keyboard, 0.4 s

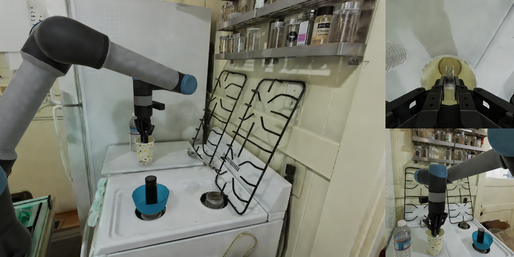R -197 327 827, 0 100 1, 69 0 -72, 14. Camera 478, 1 31 95, 100 -5 0

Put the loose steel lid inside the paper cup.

> f10 z13
